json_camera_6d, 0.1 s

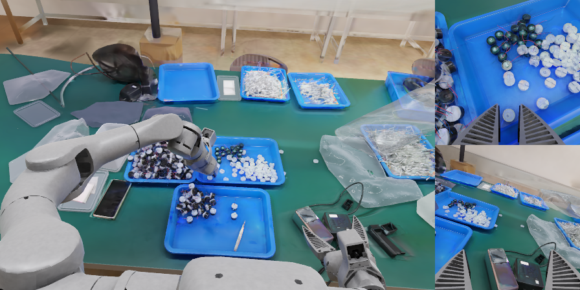R 291 209 791, 4 -33 94, 97 -23 -12, 119. L -27 102 1114, 18 36 92, 91 31 -29, 28. Camera 852, 4 -75 -66
{"right": {"position": [0.291, 0.209, 0.791], "rotation": [-0.256, -0.916, -0.308, 0.966, -0.231, -0.117], "gripper": 0.119}, "left": {"position": [-0.027, 0.102, 1.114], "rotation": [0.385, -0.883, 0.268, 0.906, 0.306, -0.293], "gripper": 0.028}}

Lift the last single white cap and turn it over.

{"right": {"position": [0.291, 0.209, 0.791], "rotation": [-0.256, -0.916, -0.308, 0.966, -0.231, -0.117], "gripper": 0.119}, "left": {"position": [-0.027, 0.106, 1.119], "rotation": [0.389, -0.882, 0.265, 0.904, 0.311, -0.292], "gripper": 0.029}}
